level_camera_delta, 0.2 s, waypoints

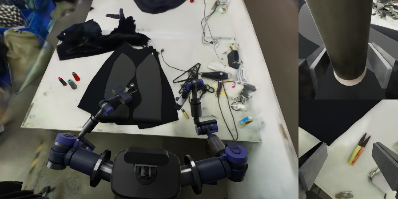R 266 1198 572, 1 100 0, 59 -1 81, 55. L -121 1177 716, 67 41 62, 68 -1 -73, 42. Camera 1327, 1 88 47, 100 -1 0

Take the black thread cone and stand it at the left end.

R530523482500525500499 L437499516500491500458
